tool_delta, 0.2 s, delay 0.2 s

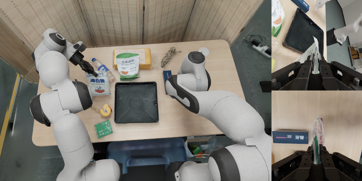R 234 996 421, -1 100 1, 12 1 -99, 11. L -249 982 507, 71 52 -48, 10 -75 -66, 8. Camera 1194, -1 93 38, 100 1 0

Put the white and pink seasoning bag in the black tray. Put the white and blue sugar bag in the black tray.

R502505486499500500489 L501497498500500500492
